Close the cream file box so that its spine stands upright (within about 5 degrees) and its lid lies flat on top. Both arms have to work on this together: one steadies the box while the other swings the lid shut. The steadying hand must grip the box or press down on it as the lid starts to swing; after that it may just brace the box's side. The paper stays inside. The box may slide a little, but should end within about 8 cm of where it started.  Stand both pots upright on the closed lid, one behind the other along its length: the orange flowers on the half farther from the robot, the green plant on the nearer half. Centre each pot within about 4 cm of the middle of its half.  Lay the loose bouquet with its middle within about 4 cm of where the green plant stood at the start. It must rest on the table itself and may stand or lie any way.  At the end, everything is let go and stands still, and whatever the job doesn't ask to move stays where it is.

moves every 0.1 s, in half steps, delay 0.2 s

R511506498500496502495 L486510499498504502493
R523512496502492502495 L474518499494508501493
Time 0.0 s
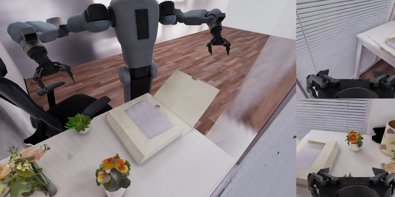C539 R411587376559560446433499426103e355559503 L614591467504558419400500496103e548559595

R542524494503486505484e474454465 L449538501489514504480e471478513
R555532490503482507486e468442451 L431548501485520505483e467482512
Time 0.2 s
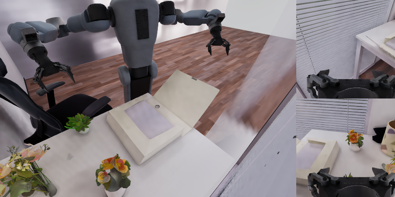C539 R413588376560561448435499424100e354557501 L612593467502557418400500498099e547558595

R571546493507476507473 L414564504482526507469
R579548488507474507480 L408568503478528508478
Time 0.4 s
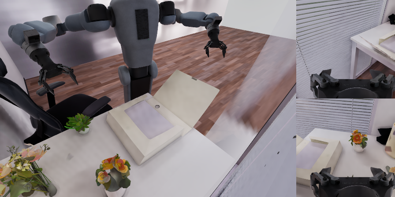C539 R418591375561562452440497420089e351553496 L604597466495552415400499506085e544557596

R584550485504472509470 L406570503478528508466
R584550485504472509479e479458386 L408568503478526508477
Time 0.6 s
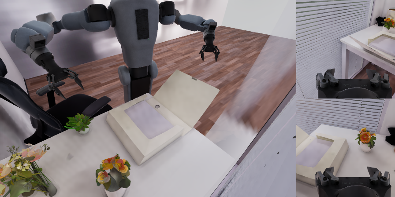C539 R426595374564565459448498415072e348550487 L595603466484545412401498517067e541559596

R584550485504472509469e486454377 L408568501478526508466
R583552489506470511479 L408570501478528508477
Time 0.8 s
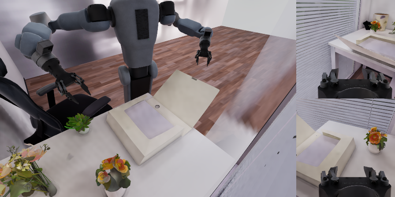C539 R434600372566567466457497410055e346546476 L584610465474537411404498527048e540562595

R584552487506470511469 L409568495478526508470
R582550485504472509479 L410566489480524508480
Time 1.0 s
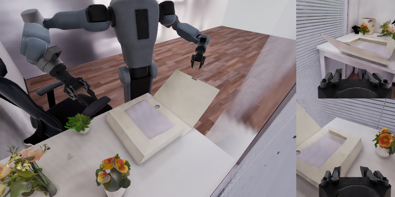C539 R443605371567570475467498406037e345542463 L574616465464529411407499537029e540566594

R576554486504476509477 L414554461484518507479
R574556485504478509487 L420544438489512506489e522554470
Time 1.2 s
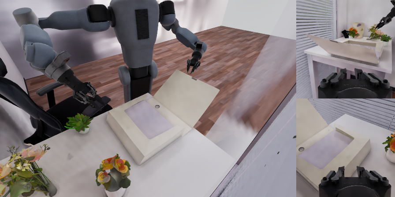C539 R453610369566573484479498402017e348539447 L562624462454520413412499547008e541572591

R559556489503486505487 L435524425491506504500e518550471
R542558492504494503495 L445516425495504503500
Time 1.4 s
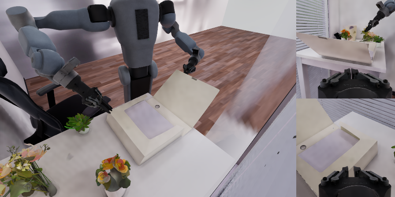C539 R459614368566575489485498401006e350537438 L556627457451516414413500549000e543576589

R525550497 L460506440
R519536497 L470502456
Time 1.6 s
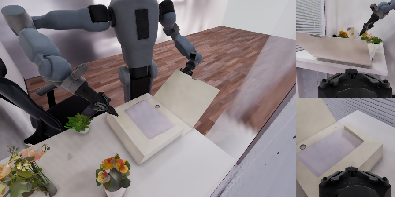C539 R464620367565575491487499401000e353535430 L551630450450515415414500550000e544581586

R508518500 L488502479
R502508500 L493498493
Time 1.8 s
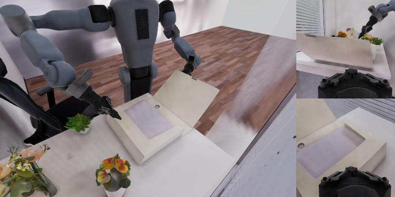C539 R466623366565575492488500401000e355535427 L548630445450514415414500551000e545584584

hold
hold
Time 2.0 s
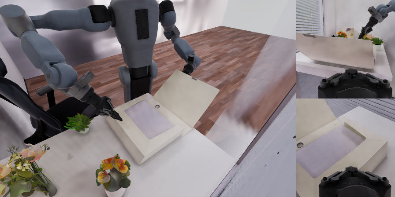C539 R466624366565576492488500401000e356535426 L548630445450514415414500551000e545585584

R505522505
R510544510
R508548512
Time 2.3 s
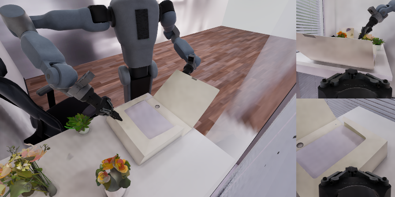C539 R467625366565575491487499401000e356535425 L548630444450514415414500551000e544585584

R505540507
R502530502 L486496489
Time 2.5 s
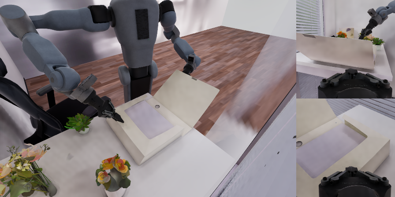C539 R468630368565575492488500401000e357535424 L548630444450514415414500551000e544585584

R499526504 L472494478
R495520503 L457486468
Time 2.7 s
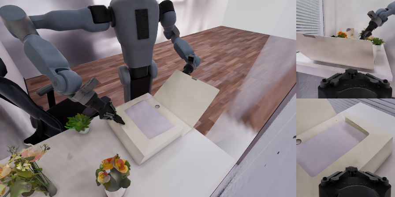C539 R469632367566575491488499401000e358535422 L547630444450515415414500551000e544585584

R491518504 L452482463
R489518506 L447470459
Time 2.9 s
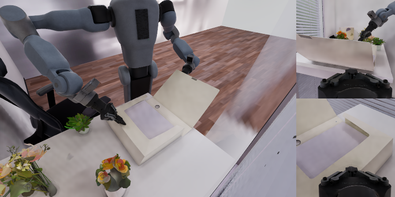C539 R470632367567574491488499401000e358535422 L542629440450515415414499551000e543586583

R489518506 L445460459500500498500
R489518506 L441456458503500496500
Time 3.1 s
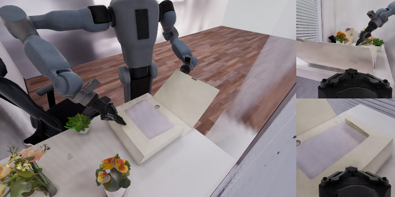C539 R470632367567574491488499401000e358535421 L537627436450516415414499550000e542588582

R489518506 L437450456505502495500
R489518506 L434460453505502495500
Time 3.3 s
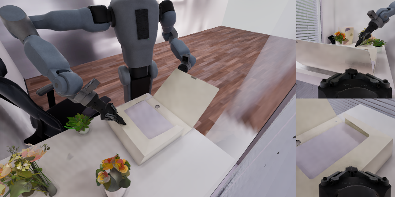C539 R470632367567574491488499401000e358535421 L533625433451518415413499550000e541588582

R489518506 L430468450503502494500
R489518506 L432488453505502497500
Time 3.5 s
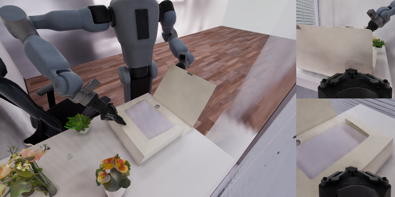C539 R470632367567574491488499401000e358535421 L525621427451522415413500550000e541591580

R489518506 L434498453505502497500
R489518506 L439508456507500497500
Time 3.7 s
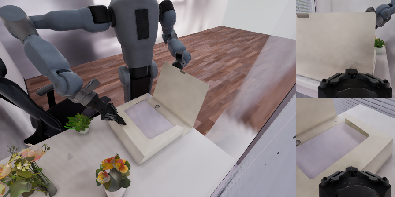C539 R470632367567574491488499401000e358535421 L520621423451524416413500550000e541594577

R489518506 L441508458507502497500
R489518506 L443500459505502495500
